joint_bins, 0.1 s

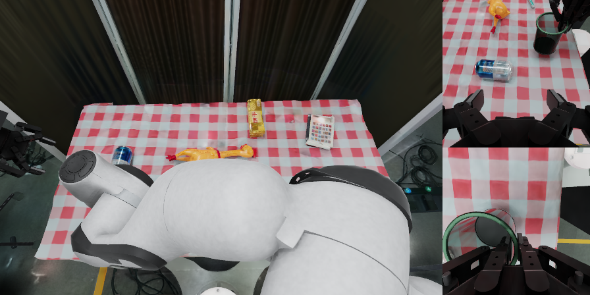R joints 38 20 23 -119 -10 139 110, 291 267 127, -1 4 -100, -100 -3 1, 8. L joints 29 12 15 -114 -30 97 99, 426 496 220, 2 -61 -79, -100 -3 0, 85. Camera 106 -9 867, 49 1 -87, 2 -100 0

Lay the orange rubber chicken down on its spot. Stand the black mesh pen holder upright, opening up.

130 130 127 130 125 127 130 0 128 128 128 128 128 128 128 255
